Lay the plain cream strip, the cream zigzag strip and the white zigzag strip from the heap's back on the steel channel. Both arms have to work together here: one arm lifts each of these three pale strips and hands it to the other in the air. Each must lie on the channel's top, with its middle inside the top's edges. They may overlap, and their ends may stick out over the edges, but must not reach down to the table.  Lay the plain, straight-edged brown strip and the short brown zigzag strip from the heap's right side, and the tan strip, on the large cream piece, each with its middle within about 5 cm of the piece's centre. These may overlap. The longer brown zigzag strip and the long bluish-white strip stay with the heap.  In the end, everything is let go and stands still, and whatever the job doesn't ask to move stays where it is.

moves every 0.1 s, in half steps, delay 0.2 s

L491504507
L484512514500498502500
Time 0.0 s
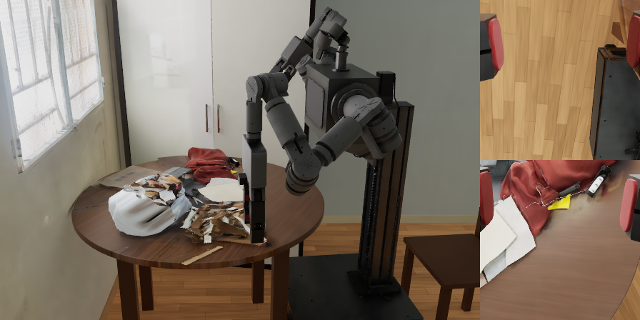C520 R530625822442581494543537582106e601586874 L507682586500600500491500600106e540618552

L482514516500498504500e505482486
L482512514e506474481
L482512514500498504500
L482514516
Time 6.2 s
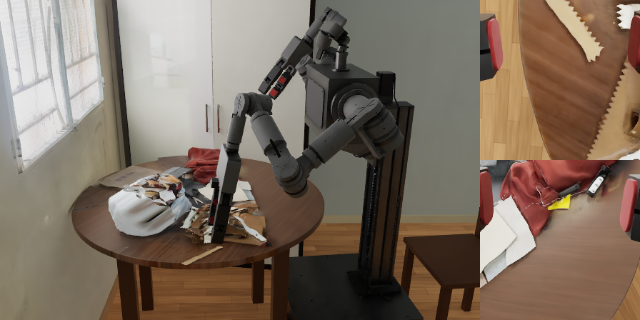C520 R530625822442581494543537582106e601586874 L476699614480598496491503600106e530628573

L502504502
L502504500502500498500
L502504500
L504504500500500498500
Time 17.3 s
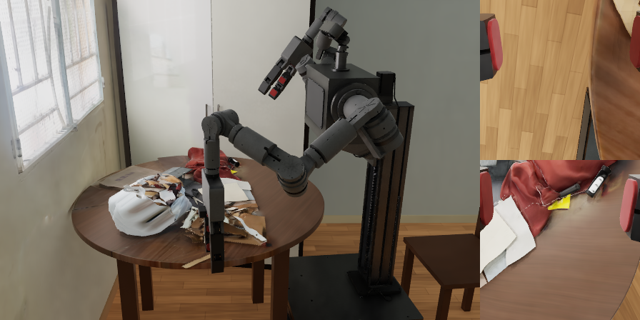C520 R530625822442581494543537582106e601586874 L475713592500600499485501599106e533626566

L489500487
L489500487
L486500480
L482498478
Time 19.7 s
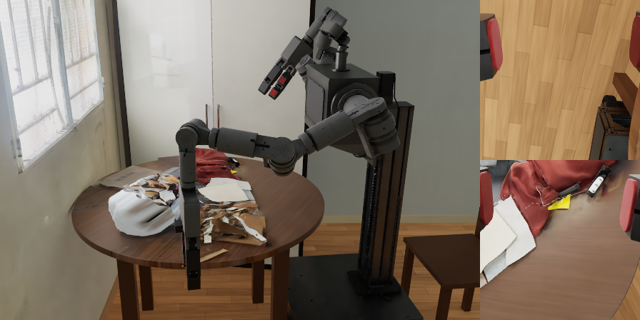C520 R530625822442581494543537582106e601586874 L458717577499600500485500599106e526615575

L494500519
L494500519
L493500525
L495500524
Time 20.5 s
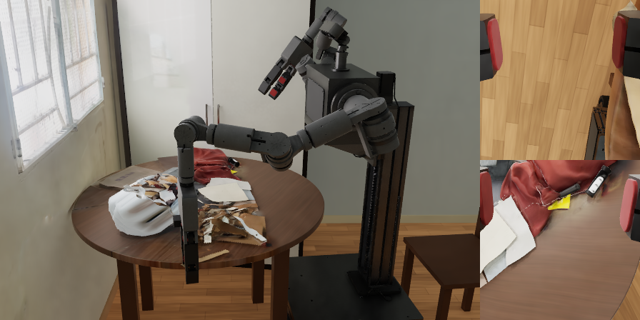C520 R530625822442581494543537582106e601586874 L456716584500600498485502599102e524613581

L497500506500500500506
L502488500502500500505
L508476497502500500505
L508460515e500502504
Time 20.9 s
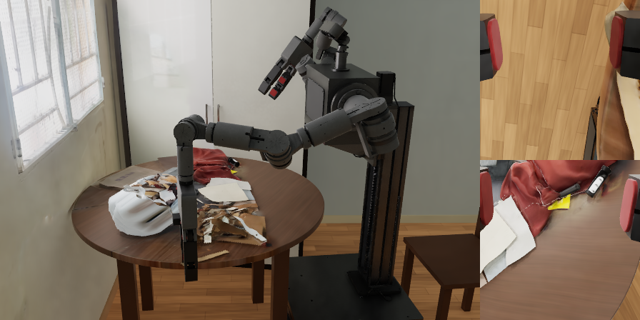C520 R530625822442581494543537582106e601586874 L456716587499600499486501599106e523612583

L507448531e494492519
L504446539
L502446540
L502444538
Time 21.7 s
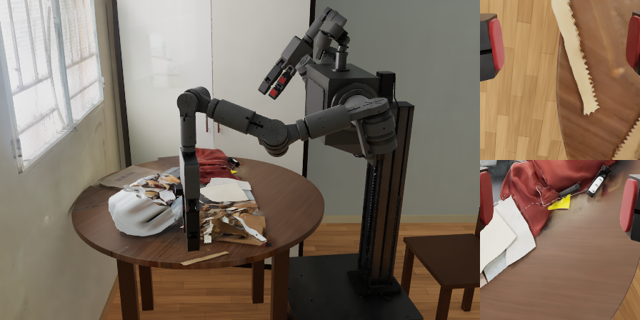C520 R530625822442581494543537582106e601586874 L457696600499600500486500599106e522605588

hold
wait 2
L497504490496498502500e500504500
L494514463486496503500e500520500
L489526430475494505500e502536498
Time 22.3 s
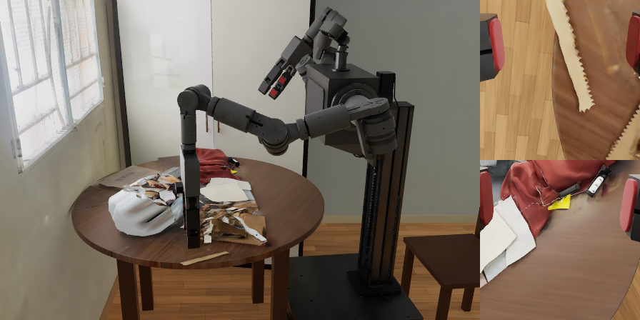C520 R530625822442581494543537582106e601586874 L457696600499600500486500599106e522606588

L482530408465494512500e507556493
L475528399458494518500e511572493
L472522403455492521500e517578496
L468510422459494528500e523584496
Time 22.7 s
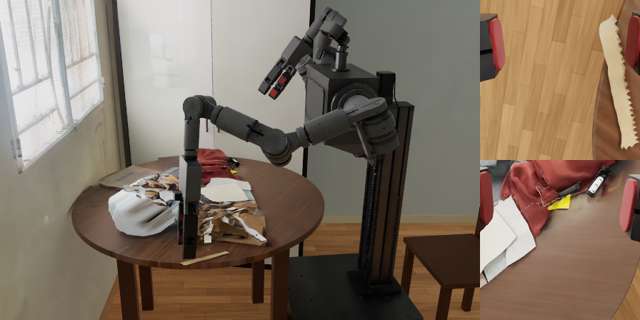C520 R530625822442581494543537582106e601586874 L453700585492597479480519596106e523615588

L467500448462498532500e529588493
L472494475470500537500e535588494
L479490504478502538500e541586494
L489490525486504537500e542576498
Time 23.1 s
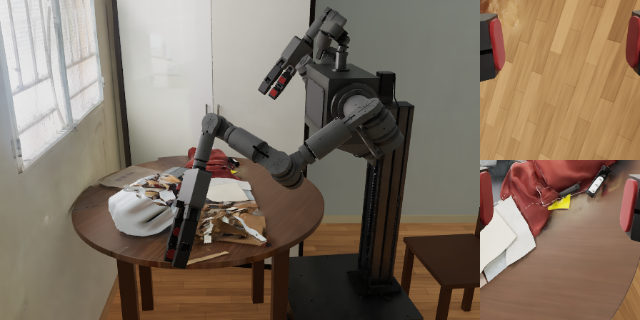C520 R530625822442581494543537582106e601586874 L446701571472583452470540586106e528632587

L498490538494504534500e543566496
L506492537501504528500e536554498
L507494533502502520500e528538499
L506498519501500510500e516520502
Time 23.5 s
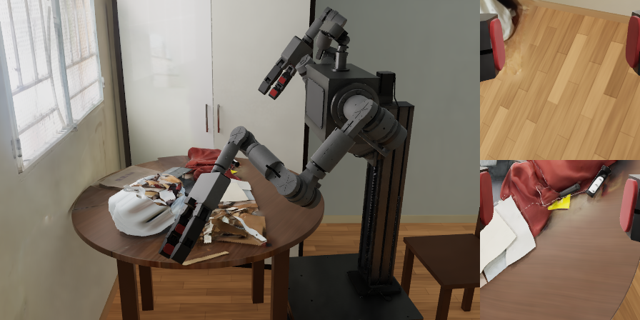C520 R530625822442581494543537582106e601586874 L444699576451569446461538584106e536647586

L503498508e506508499
hold
hold
hold
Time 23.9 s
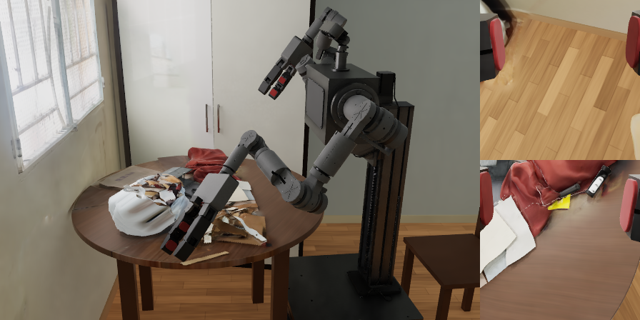C520 R530625822442581494543537582106e601586874 L445699579446566447459535584106e539652586

hold
L498502498502500502500e504504496
L494508495503498506500e513512493
L491516493505496511500e521522494
L487524489506496515500e533534491
L486528482506494519500e545542489
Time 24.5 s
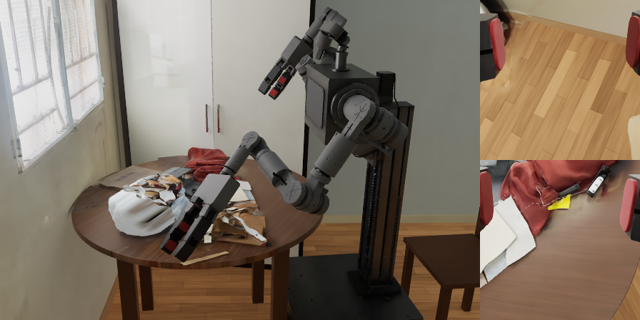C520 R530625822442581494543537582106e601586874 L444700579444564447456531584106e543655585

L486528480508494523500e556546488
L488524477507496527500e568550483
L493520471505496529500e578552482
L499514472503498528500e584548483
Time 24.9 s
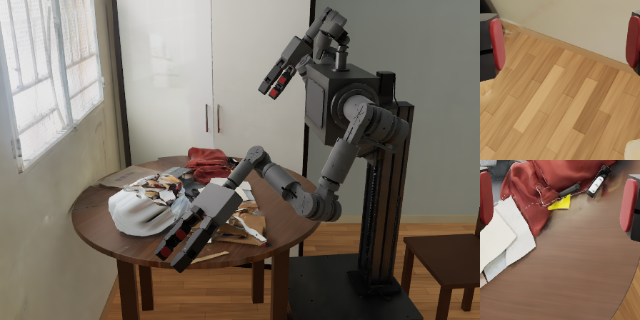C520 R530625822442581494543537582106e601586874 L441705576437558448449520584106e552662583

L505508474503500530500e594546482
L512502479501504530500e602540483
L521494492497508528500e607532481
L526490505493514525500e608524483
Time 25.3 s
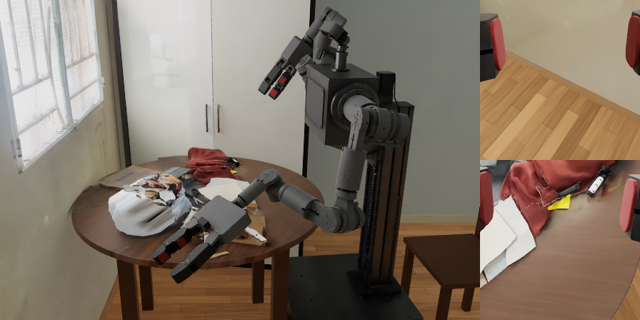C520 R530625822442581494543537582106e601586874 L441707570426544450446505584106e570672579

L532490519494518521500e610516484
L538490536492520519500e606506483
L543494553492524515500e602498485
L547500565491528511500e598492484
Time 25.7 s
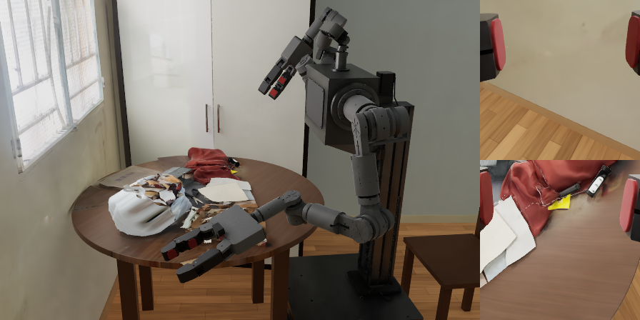C520 R530625822442581494543537582106e601586874 L448704573413526458456498590106e596677575

L551506574491528507500e590486485
L552512578492528503500e580482488
L552516578494526501500e570480489
L549520572494522499500e557482492
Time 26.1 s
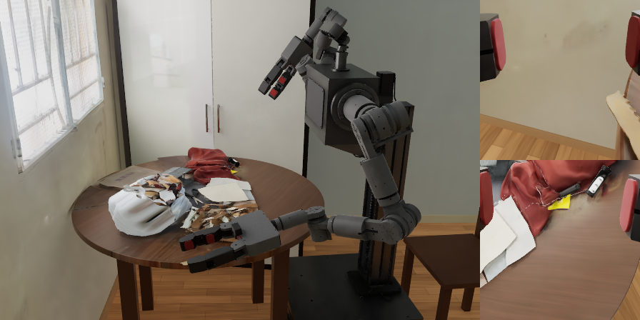C520 R530625822442581494543537582106e601586874 L457705586405519473473501596106e613675572

L542520561494518497500e545484493
L534516544496514498500e533486493
L520508524498508498500e521490494
L507504509e508496497
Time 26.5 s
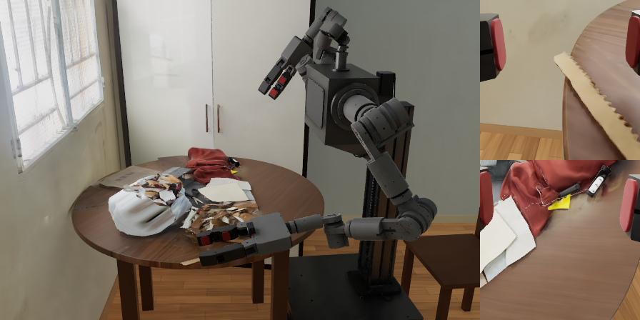C520 R530625822442581494543537582106e601586874 L466709600403518487488504599106e624672571

hold
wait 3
L490504499500500504485
L480508496499498506485
L478508496
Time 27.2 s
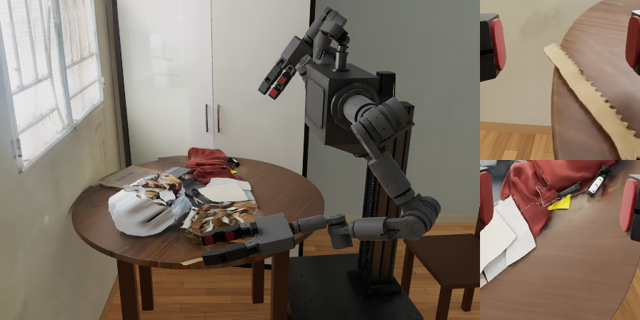C520 R530625822442581494543537582106e601586874 L467710602402518490491505599094e625671570

L486504499500500504500
L488504497500498504491
L484506496500498504492
L484506496500498504517
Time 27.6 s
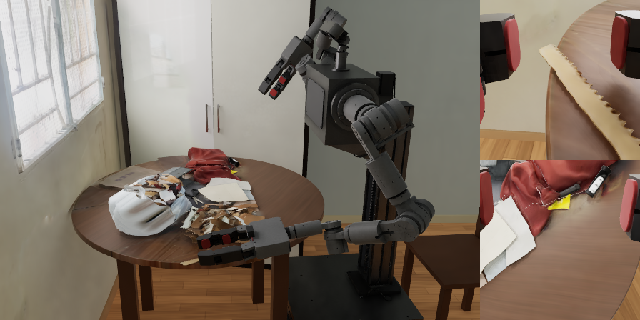C520 R530625822442581494543537582106e601586874 L464712602402516489490505599071e622673571

L486504497500498504500
L486502497
L488504499500500504495
L490506499
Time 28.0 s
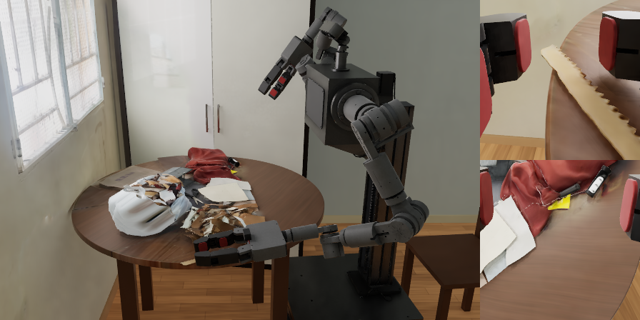C520 R530625822442581494543537582106e601586874 L461713601402513488488505599063e618674573

L492504499500500502518
L492504497
L492504497500498502500
L494504499
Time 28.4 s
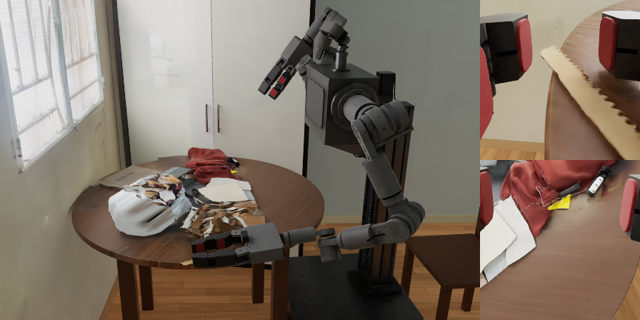C520 R530625822442581494543537582106e601586874 L459714601401511488488505599057e616675573

L494502499500500502510
L494502499500500502510
L496502500
L496502500
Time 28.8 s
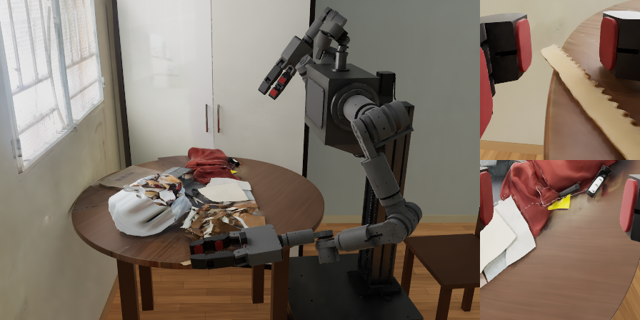C520 R530625822442581494543537582106e601586874 L458715601401510487487505599066e614676574

L498504500
L498504500500500500508
L496504500500500500513
L496504500500500500507
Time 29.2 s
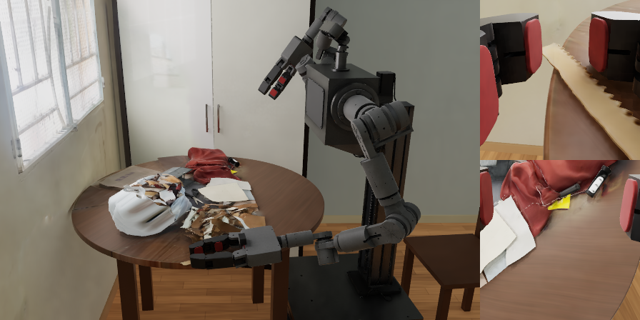C520 R530625822442581494543537582106e601586874 L457716601401510487487505599054e613676574

hold
L498504500
L498504500500500500506
L498504500500500500512
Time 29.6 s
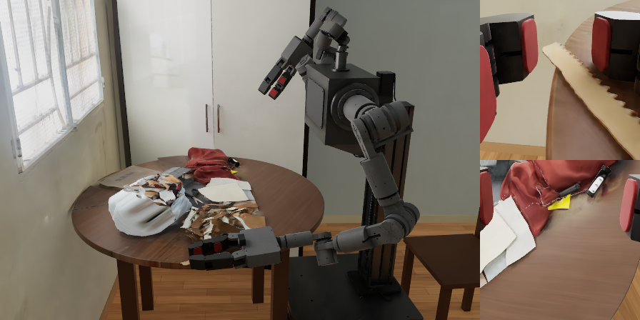C520 R530625822442581494543537582106e601586874 L457716600401509486487505599049e612676574

L500504500
hold
hold
hold
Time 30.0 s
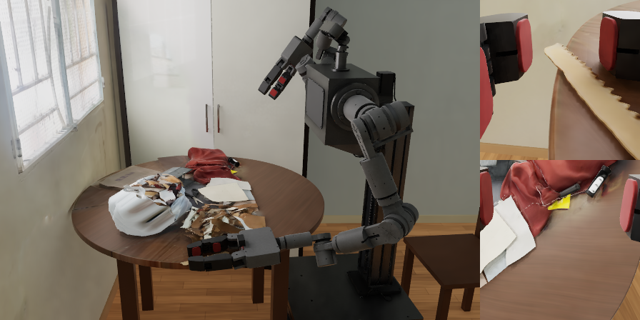C520 R530625822442581494543537582106e601586874 L456716600401509486487505599062e612676575

L500500500500500500510
L500502500500500500510
hold
hold
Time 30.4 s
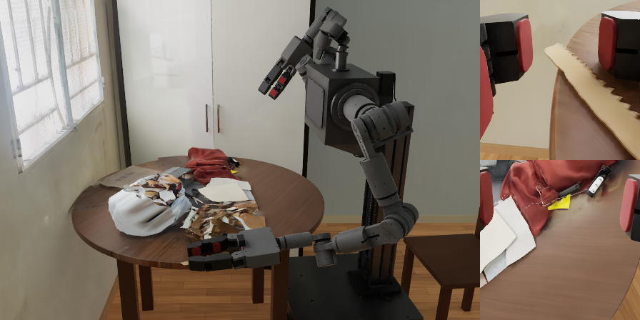C520 R530625822442581494543537582106e601586874 L456716599401509486487505599064e612676575

hold
L500500500500500500508
L500500500500500500509
L500500500500500500505
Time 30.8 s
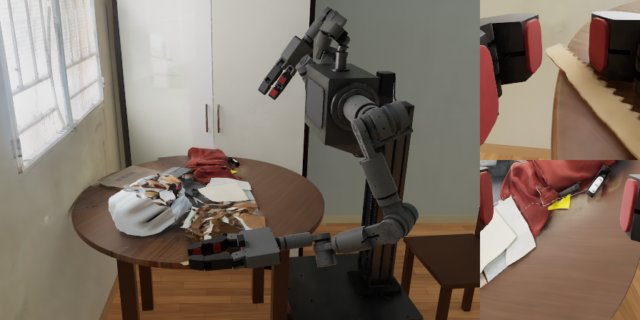C520 R530625822442581494543537582106e601586874 L456716599401509486486505599062e612676575

hold
hold
L500500500500500500506
L500500500500500500511
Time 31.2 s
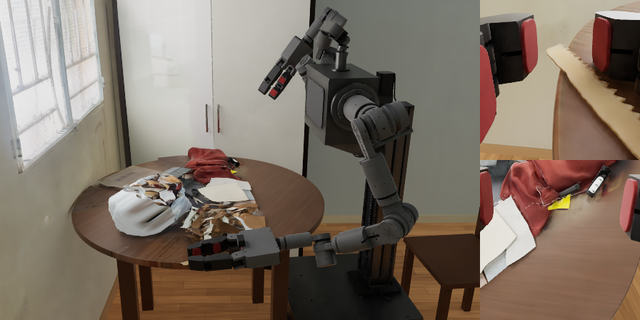C520 R530625822442581494543537582106e601586874 L456716599401509486486505599050e612676575

L500500500500500500509
hold
hold
hold
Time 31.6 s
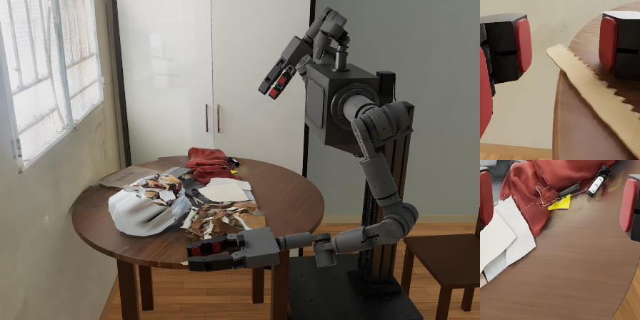C520 R530625822442581494543537582106e601586874 L456716599401509486486505599062e612676575

L500500500500500500510
L500500500500500500511
hold
hold
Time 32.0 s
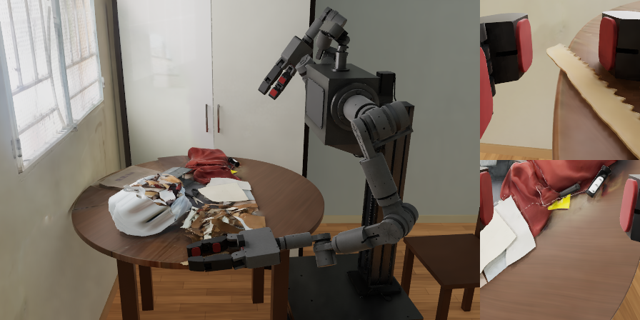C520 R530625822442581494543537582106e601586874 L456716599401509486486505599065e612676575

hold
L500500500500500500508
L500500500500500500512
L500500500500500500506
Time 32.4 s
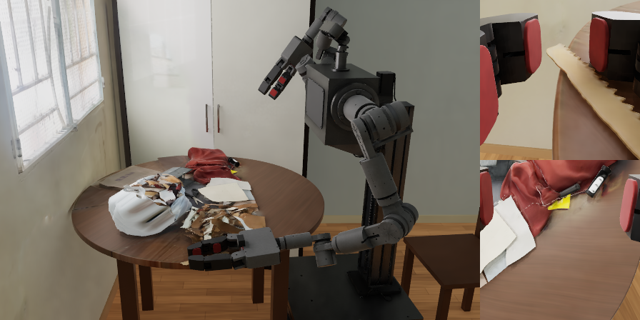C520 R530625822442581494543537582106e601586874 L456716599401509486486505599054e612676575

hold
hold
L500500500500500500505
L500500500500500500510
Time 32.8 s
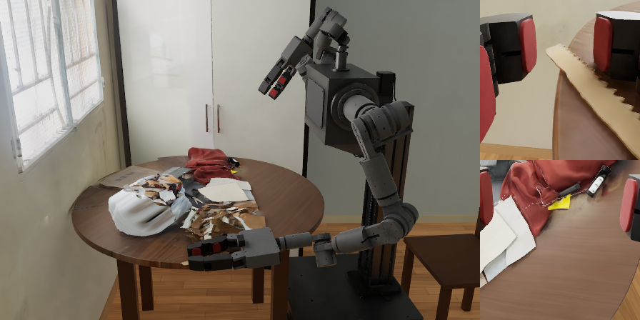C520 R530625822442581494543537582106e601586874 L456716599401509486486505599048e612676575

L500500500500500500510
hold
hold
hold
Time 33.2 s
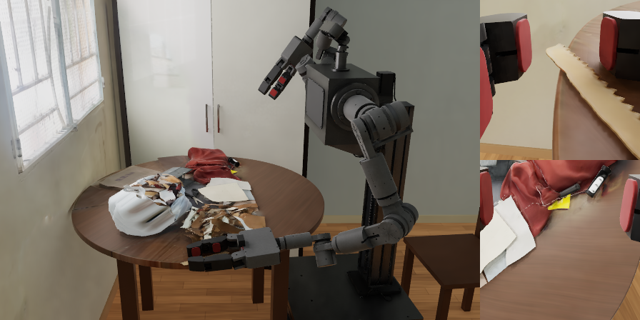C520 R530625822442581494543537582106e601586874 L456716599401509486486505599064e612676575

L500500500500500500508
L500500500500500500513
L500500500500500500508
hold
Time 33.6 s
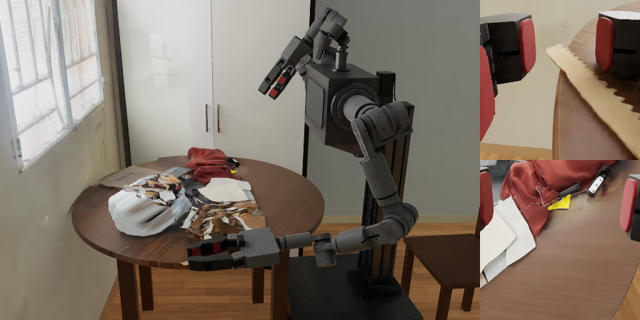C520 R530625822442581494543537582106e601586874 L456716599401509486486505599062e612676575

hold
hold
L500500500500500500510
L500500500500500500511
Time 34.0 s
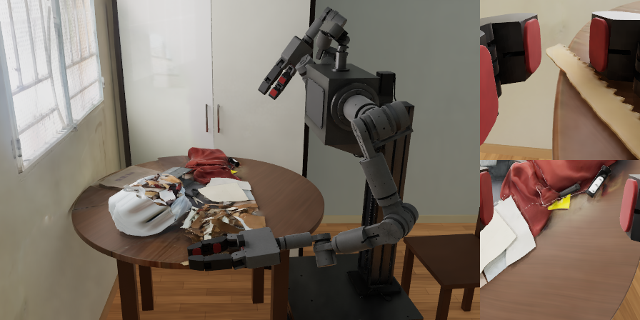C520 R530625822442581494543537582106e601586874 L456716599401509486486505599050e612676575

hold
hold
hold
L500500500500500500508
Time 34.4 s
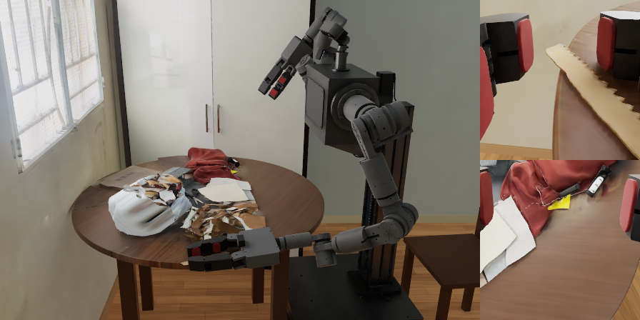C520 R530625822442581494543537582106e601586874 L456716599401509486486505599057e612676575

L500500500500500500512
L500500500500500500507
hold
hold
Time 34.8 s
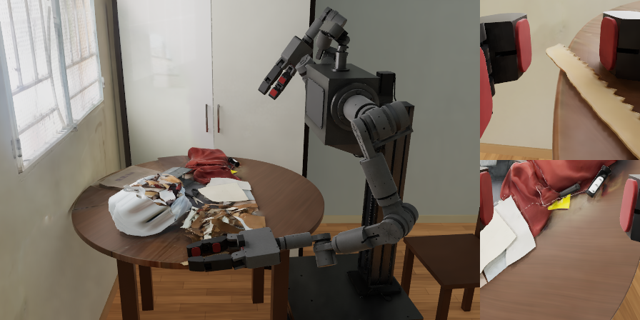C520 R530625822442581494543537582106e601586874 L456716599401509486486505599065e612676575

hold
L500500500500500500510
L500500500500500500511
hold
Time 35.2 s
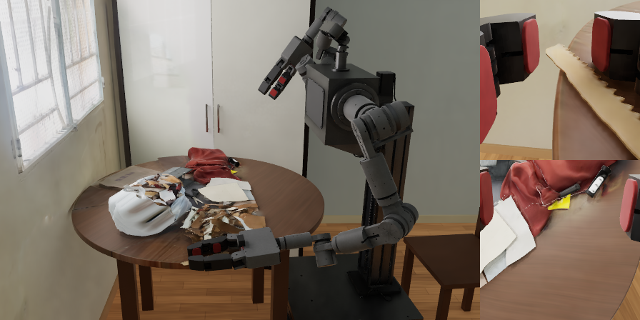C520 R530625822442581494543537582106e601586874 L456716599401509486486505599059e612676575

hold
hold
L500500500500500500508
L500500500500500500513
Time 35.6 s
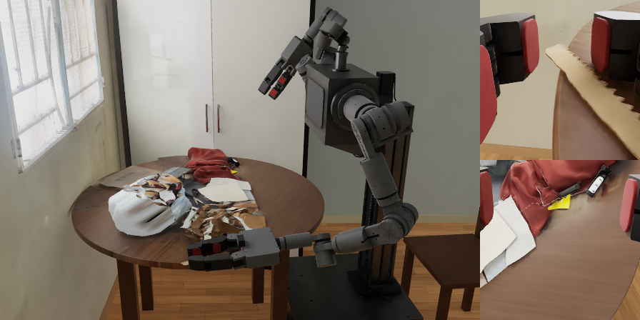C520 R530625822442581494543537582106e601586874 L456716599401509486486505599050e612676575

L500500500500500500507
hold
hold
hold
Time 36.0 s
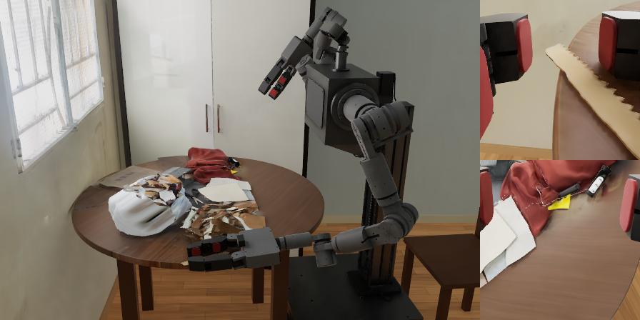C520 R530625822442581494543537582106e601586874 L456716599401509486486505599060e612676575

L500500500500500500510
L500500500500500500510
hold
hold
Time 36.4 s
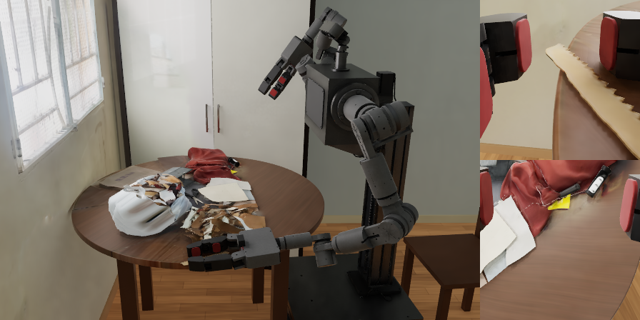C520 R530625822442581494543537582106e601586874 L456716599401509486486505599066e612676575

hold
L500500500500500500508
L500500500500500500513
L500500500500500500507
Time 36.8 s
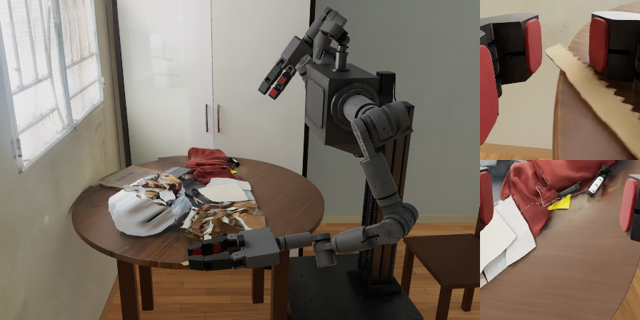C520 R530625822442581494543537582106e601586874 L456716599401509486486505599053e612676575

hold
L500502500
L500504502500500500505
L500504502500500500510
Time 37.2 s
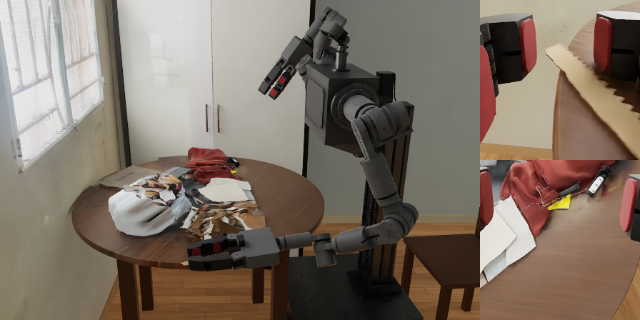C520 R530625822442581494543537582106e601586874 L456716599401509486486505599052e612676575

L500504502
L500504500498500500460
L500504500498500500460
L500502498500500500492
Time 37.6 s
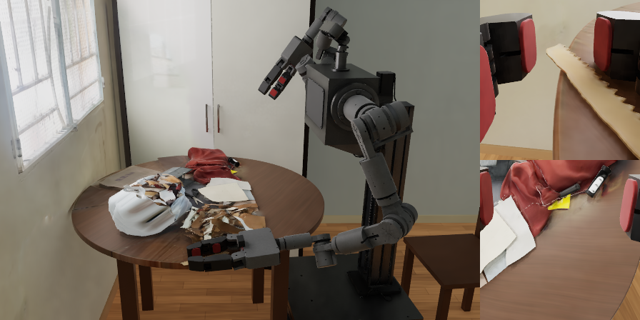C520 R530625822442581494543537582106e601586874 L456716599401508486486505599041e611677575

L500502500500500500494
hold
hold
hold
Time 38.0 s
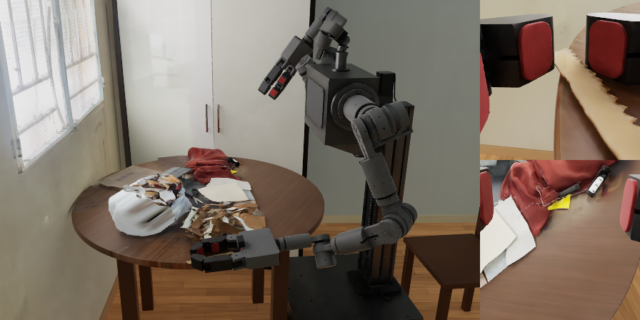C520 R530625822442581494543537582106e601586874 L456716599401508486486505599003e611677575

L502498500
L500494500
L500486504
L499478506
